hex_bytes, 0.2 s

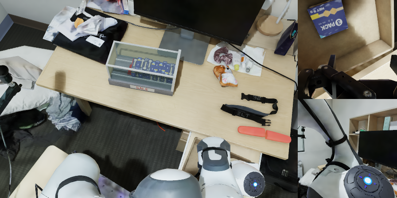R 277 1065 218, -6 93 37, -69 -30 66, 88. Camera 1122, 0 90 43, 100 0 0

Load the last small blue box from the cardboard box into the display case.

8D273280783774D722000
